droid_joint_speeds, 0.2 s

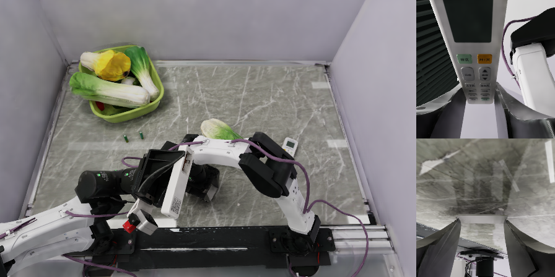R joints 60 124 87 -64 0 0, 162 -23 20, -8 -15 -99, 87 -49 0, 59. L joints -57 44 21 61 37 64, 86 46 401, -15 -86 49, -9 -49 -87, 35. Camera -186 11 961, 51 -3 -86, -2 -100 3

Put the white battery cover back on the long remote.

[-0.24, -0.38, 0.53, -0.33, -0.16, -0.13, 0.36, 0.00, 0.00, 0.00, 0.00, 0.00, 0.00, 1.00]
